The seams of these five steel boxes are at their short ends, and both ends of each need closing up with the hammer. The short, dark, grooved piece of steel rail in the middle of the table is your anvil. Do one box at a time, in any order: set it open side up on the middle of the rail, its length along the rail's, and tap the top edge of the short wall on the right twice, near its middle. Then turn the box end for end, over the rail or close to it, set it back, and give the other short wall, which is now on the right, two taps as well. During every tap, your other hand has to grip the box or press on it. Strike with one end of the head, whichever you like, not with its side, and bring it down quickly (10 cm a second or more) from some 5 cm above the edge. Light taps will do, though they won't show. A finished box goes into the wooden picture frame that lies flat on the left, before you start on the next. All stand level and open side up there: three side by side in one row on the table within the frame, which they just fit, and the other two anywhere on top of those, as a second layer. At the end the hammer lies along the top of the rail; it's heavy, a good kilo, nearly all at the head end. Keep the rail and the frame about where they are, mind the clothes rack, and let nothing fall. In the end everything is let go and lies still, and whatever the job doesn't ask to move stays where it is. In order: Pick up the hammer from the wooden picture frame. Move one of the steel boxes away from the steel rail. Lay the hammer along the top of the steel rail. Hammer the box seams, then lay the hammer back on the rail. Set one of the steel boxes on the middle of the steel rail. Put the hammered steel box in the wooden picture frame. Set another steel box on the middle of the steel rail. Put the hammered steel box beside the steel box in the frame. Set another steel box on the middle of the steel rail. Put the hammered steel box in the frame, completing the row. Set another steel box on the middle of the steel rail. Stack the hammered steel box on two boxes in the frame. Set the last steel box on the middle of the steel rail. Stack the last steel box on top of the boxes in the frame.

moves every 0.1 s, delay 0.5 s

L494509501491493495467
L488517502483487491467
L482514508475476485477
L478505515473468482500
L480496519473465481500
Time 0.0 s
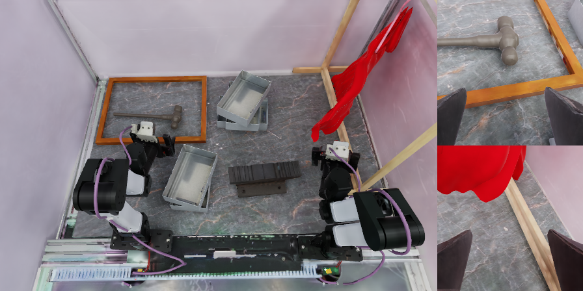C562 R600719365531505595592476471088 L446727384521519596598488481088

L483498516473464482500
L486505510471464484500
L488507507471464485500
L489511505471463486500
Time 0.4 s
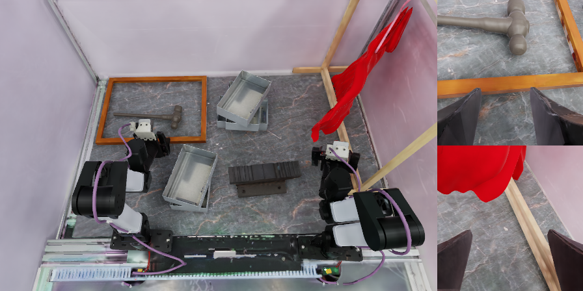C562 R600719365531505595592476471088 L443730386510534593597477498055

L489514503471462487500
L491513500472462488500
L492511500473461489500
L496509499473462488500
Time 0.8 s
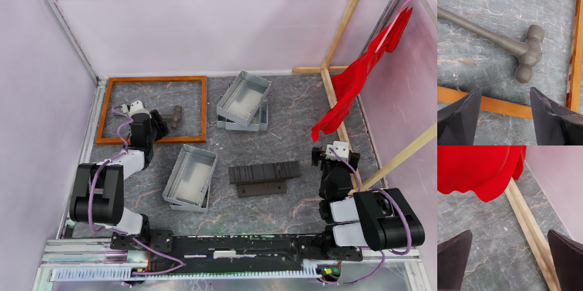C562 R600719365531505595592476471088 L441724396491553585588464532055

L500509498473462487500
L502509500475463487500
L504510503477464488500
L503510502481468491500
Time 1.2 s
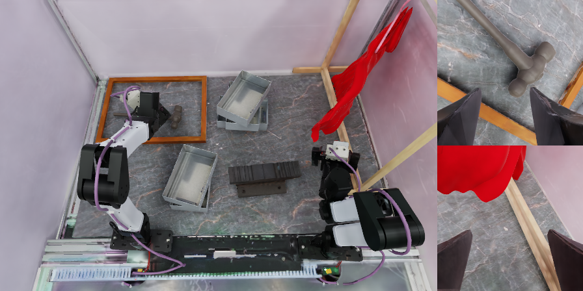C562 R600719365531505595592476471088 L440725402476573564567465566055

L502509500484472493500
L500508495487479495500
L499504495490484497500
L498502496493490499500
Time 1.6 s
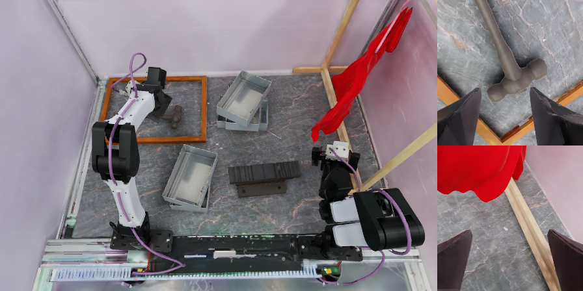C562 R600719365531505595592476471088 L442725411471587540536472589055

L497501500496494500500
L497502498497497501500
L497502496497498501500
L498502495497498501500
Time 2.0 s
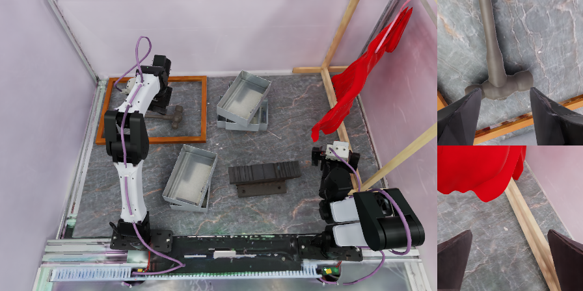C562 R600719365531505595592476471088 L443727415470592525514478597055

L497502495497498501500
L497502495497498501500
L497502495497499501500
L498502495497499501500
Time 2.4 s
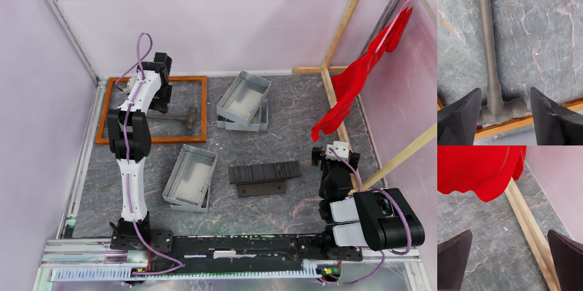C562 R600719365531505595592476471088 L443727417469592523511479597055

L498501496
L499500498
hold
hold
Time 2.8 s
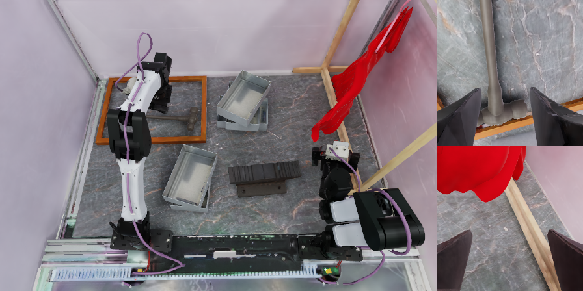C562 R600719365531505595592476471088 L443727416469592522510480597055

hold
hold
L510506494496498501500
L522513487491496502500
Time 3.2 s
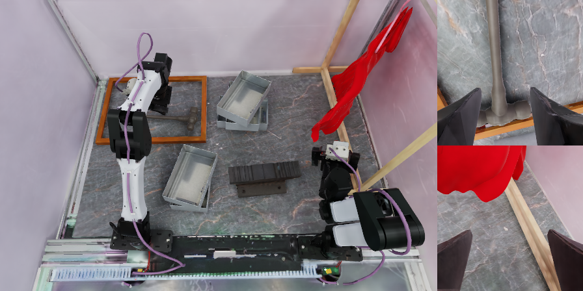C562 R600719365531505595592476471088 L443727415469593520510482598055

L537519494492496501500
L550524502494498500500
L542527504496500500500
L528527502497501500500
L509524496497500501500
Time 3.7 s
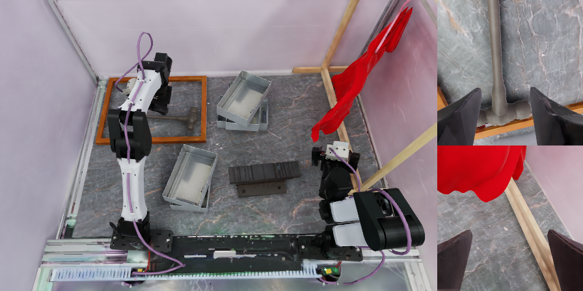C562 R600719365531505595592476471088 L446729415468593517508485599055

L499519496
L496518495498499501500
L496517495498499501500
L496511496498499501500
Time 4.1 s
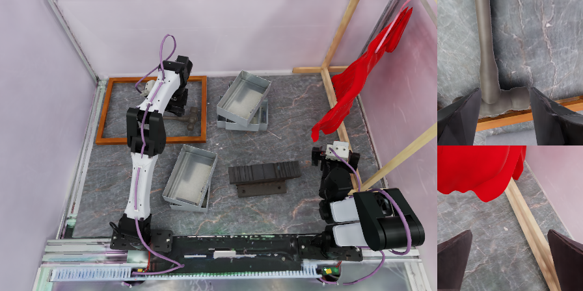C562 R600719365531505595592476471088 L460737417469594515510488599055

L496511494497499501500
L496510493497500501500
L496509494497500501500
L496508495
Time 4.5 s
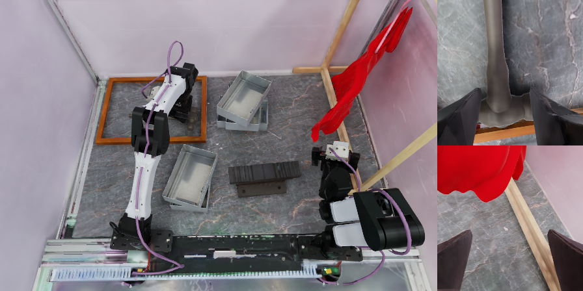C562 R600719365531505595592476471088 L460742415468594511510492599055

L497506497
L497506497
L497506498
L497506497
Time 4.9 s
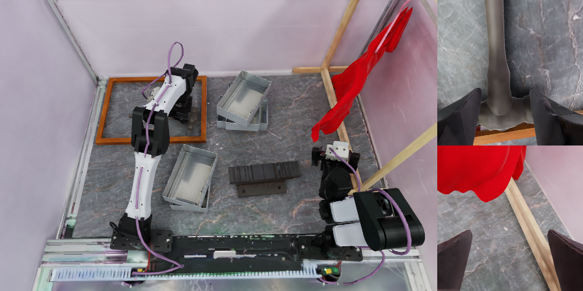C562 R600719365531505595592476471088 L460743414467594510510493599055

L497504498
L497502499
L498499501
L498499501
L498499501
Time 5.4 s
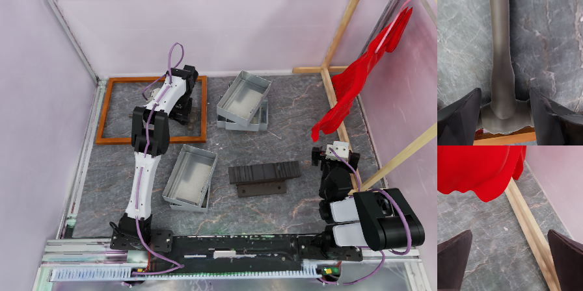C562 R600719365531505595592476471088 L460744413467594509510494599055

L498499501
hold
hold
hold
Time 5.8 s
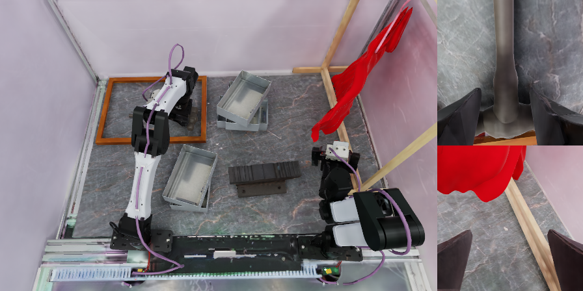C562 R600719365531505595592476471088 L460745413467594508510495599055

hold
R498506497495498499467 L500499500500500500460
R496513495491496497467 L500499500500500500460
R494519490485493496476 L500499500500500500460
R492524486481491494500 L500499501501500500472
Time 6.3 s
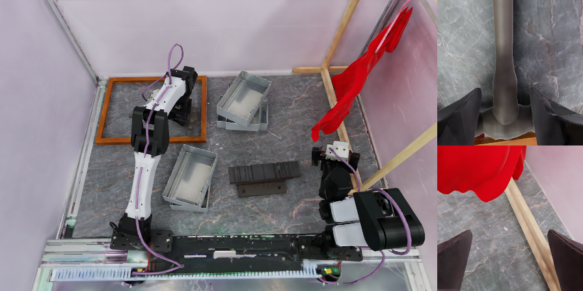C562 R600719365531505595592476471088 L459745413467594508509495599055

R492522483480490494500 L501499501501500500472
R492518482481489493500 L501499501500500500472
R492516481481488493500 L499491504503500501490
R492514480482488493500 L498484509506500501490
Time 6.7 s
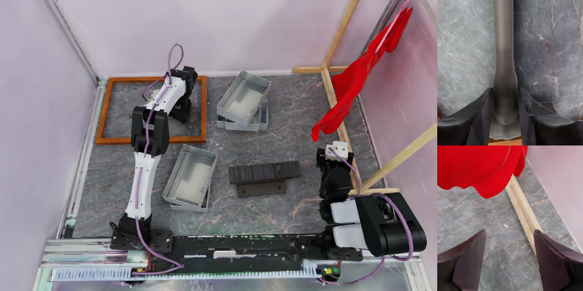C562 R599720365529508595593474474055 L459745413467594508510495599029

R490511480482486493500 L499469518512499500490
R487507479482485493500 L499454525517499500490
R484503477482482493500 L497431524520502499490
R480502473481479493500 L494408522523505498490
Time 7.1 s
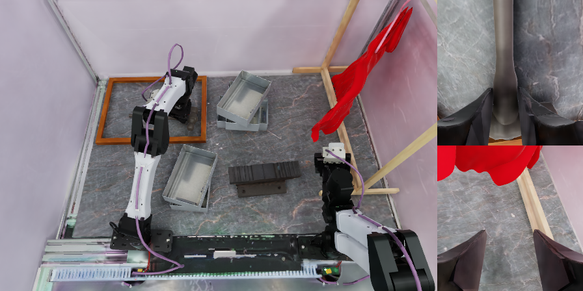C562 R596721360519517597594468487055 L459745413467594508509495599029

R476499469481476493500 L498389516524512498490
R473498465481474493500 L503370509525518498490
R469495462482471493500 L515365500524527498490
R468492460483470493500 L525371490522533499490
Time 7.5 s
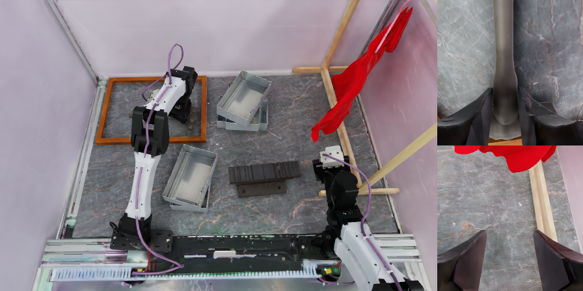C562 R592720354505527596592462505055 L459745413467594509510494599029

R466492460484469494500 L534386484520538500490
R465492459486468494500 L542400480518541501490
R463494460487467495500 L548411478517543501490
R462494460488466496500 L548414478518543499490
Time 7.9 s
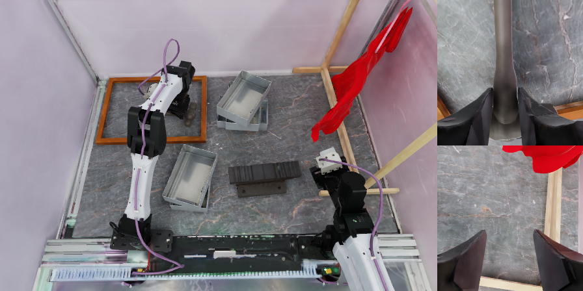C562 R584715346485539591586459532055 L459728414470593521525487596028

R462493463489466497500 L545415476519542498490
R465493465490468497500 L543412476522541497490
R470494471491472497500 L543411477524541496490
R475494476493476498500 L545412476525541494490
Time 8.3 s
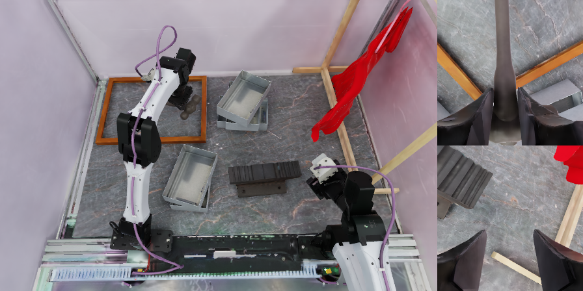C562 R575712336463551578571461559055 L467714406476592531559488580028

R483493484495483499500 L546416476525542493490
R488493490497488499500 L547420475524542493490
R492492494499492500500 L547424474524542492490
R493492497500495500500 L547426474524542491490
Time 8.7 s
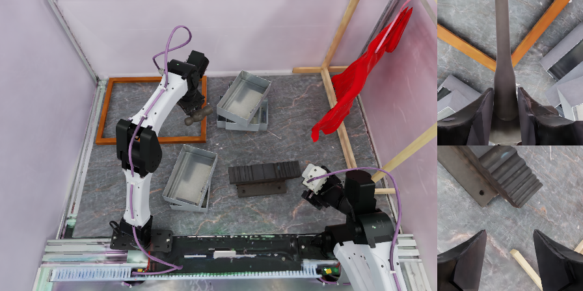C562 R566710327445558561551465579055 L476707396485592536583492556028

R495492498501496501500 L548428474524542490490
R496493499 L548428474524543489490
R498493500 L549431475524543487490
R498493500 L550434475523543486490
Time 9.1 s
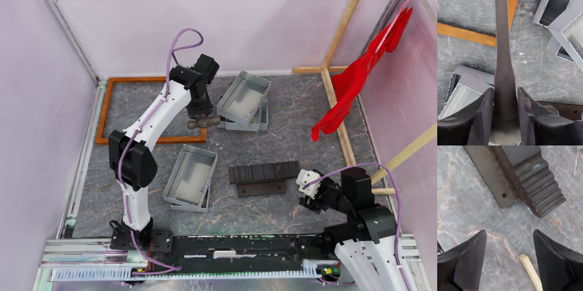C562 R563710324439561551540468586055 L485699385498591542598493520028

R498493500 L552438473522544484490
R499494500 L557440471520545482490
R499496500 L559445468518547482478
L550465464513546489500
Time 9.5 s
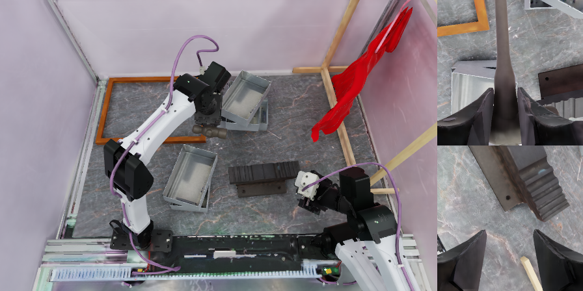C562 R562710323438561549538468587055 L494694374511590543598497482027

L546487465509545495500
R500500500 L500500500500500500500
L500500500500500500500
L497497504500495499500
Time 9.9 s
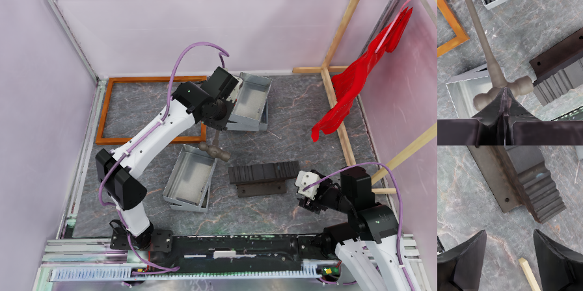C562 R561708324437560549537467587055 L505683366535582546584495445000

L504496499
L507496497500502497500
L508495497500502496500
L508495497500502496500
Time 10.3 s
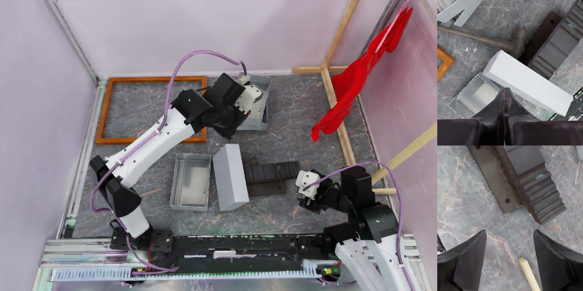C562 R561708323437560549537468587055 L509682361542581541572499430000

L508495497500502496500
L497504494500492502540
L486512491500481507540
L471527483502467516540
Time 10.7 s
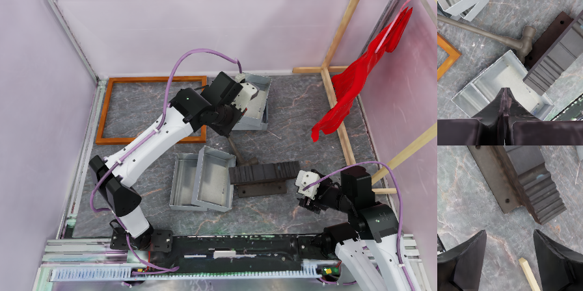C562 R561708323437560549537468587055 L508682362541581542572500431000

L459537473503458522517
L455541468506456524513
L453540468510456523506
L465544475513462519500
L478550480515467515500
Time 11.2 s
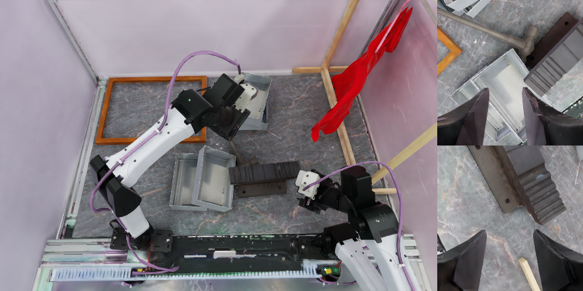C562 R561708323437560549537468587055 L507686360531583546580504439041

L479555486511478514500
L475557489506487514500
L471545495504492510500
L475532500504494505500
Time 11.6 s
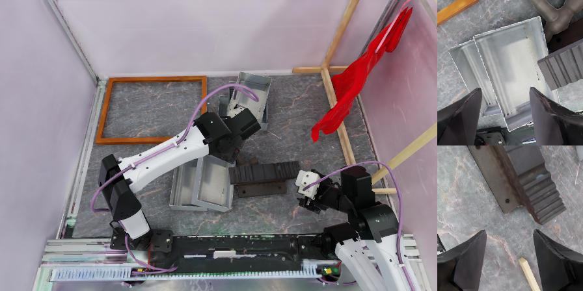C562 R561708323437560549537468587055 L497702347490584553592528474054

L480519502504495503500
L481510503504495503500
L486501504504496502500
L489497505504497502500
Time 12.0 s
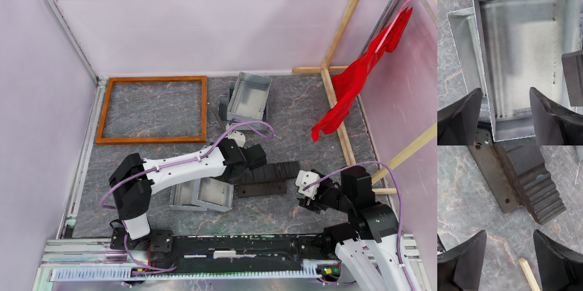C562 R561708323437560549537468587055 L491718341472580553590541484054

L491495505504498501500
L491494505504498501500
L490494505504498502500
L490494504504498502500
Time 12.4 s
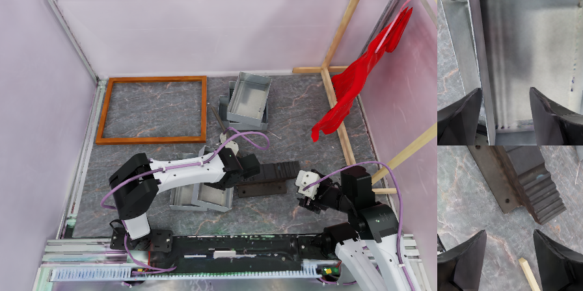C562 R561708323437560549537468587055 L486725340468580551589544486054

L491494504504498502500
L494496502503498501500
L496497501
L497499500
